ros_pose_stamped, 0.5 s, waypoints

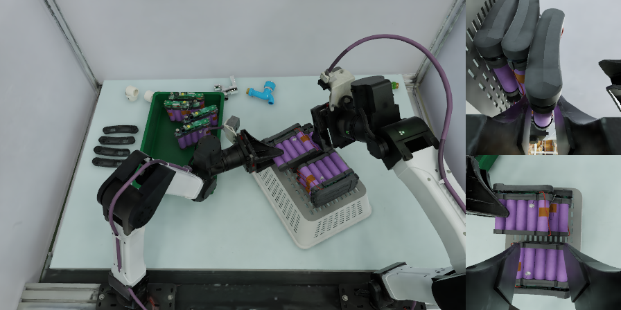R 314 -164 291, 68 39 -62, 50 -86 0, 50. L 334 -60 168, 40 -92 -3, -1 -3 100, 23. Camera -177 4 963, 54 6 -84, 2 -100 -6
right_pose: {position: {x: 0.3138, y: -0.1637, z: 0.2911}, orientation: {x: -0.870, y: -0.234, z: -0.418, w: 0.114}}
right_gripper: {position: 0.0502}
left_pose: {position: {x: 0.3341, y: -0.0603, z: 0.1682}, orientation: {x: 0.702, y: 0.140, z: 0.148, w: 0.682}}
left_gripper: {position: 0.0226}

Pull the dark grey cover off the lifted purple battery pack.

right_pose: {position: {x: 0.3101, y: -0.1632, z: 0.2961}, orientation: {x: -0.879, y: -0.208, z: -0.410, w: 0.123}}
right_gripper: {position: 0.0718}
left_pose: {position: {x: 0.3111, y: -0.0201, z: 0.2382}, orientation: {x: 0.702, y: 0.081, z: 0.204, w: 0.678}}
left_gripper: {position: 0.0000}
